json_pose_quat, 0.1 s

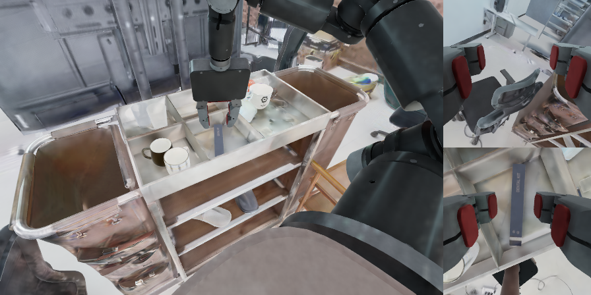R 473 -456 495, 27 -23 -94, -66 -76 0, 65. L 342 496 709, 94 0 -35, 12 -94 33, 106. Base. Head -45 45. Camera 56 -56 952, 50 -50 -71, -71 -71 1
{"right": {"position": [0.473, -0.456, 0.495], "rotation": [0.061, 0.922, -0.344, 0.168], "gripper": 0.065}, "left": {"position": [0.342, 0.496, 0.709], "rotation": [0.101, 0.809, 0.145, 0.561], "gripper": 0.106}, "base": [0.000, 0.000, 0.000], "head": [-0.788, 0.786]}

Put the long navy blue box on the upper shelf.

{"right": {"position": [0.471, -0.465, 0.492], "rotation": [0.060, 0.920, -0.352, 0.163], "gripper": 0.064}, "left": {"rotation": [0.101, 0.808, 0.146, 0.561]}, "base": [0.000, 0.000, -0.001], "head": [-0.786, 0.786]}
